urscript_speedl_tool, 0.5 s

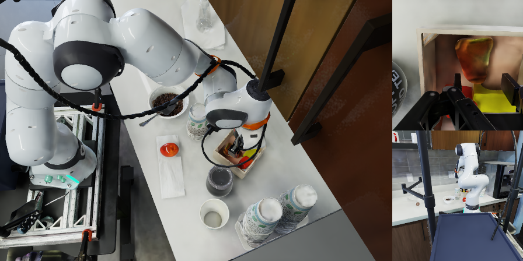R 150 1001 433, -4 100 -4, 61 6 79, 53. Camera 1049, 0 89 45, 100 0 0

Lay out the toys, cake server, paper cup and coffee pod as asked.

speedl(in_tool([0.001, 0.005, 0.051, -0.01, 0.01, -0.01]), a=5)
rq_move(103)
